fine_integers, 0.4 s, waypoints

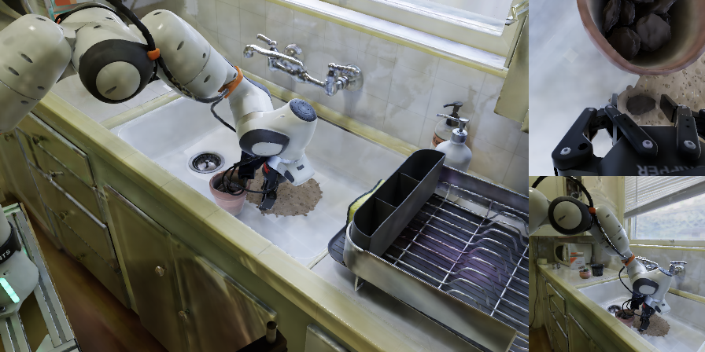R 642 -16 31, -10 31 -95, 61 77 19, 61. Camera 91 -843 918, 43 64 -63, 83 -56 0
64155,-1649,3133,-9315,-27657,-3954,6069

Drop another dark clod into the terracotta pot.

64674,-1050,1876,-9364,-27849,-4102,6053
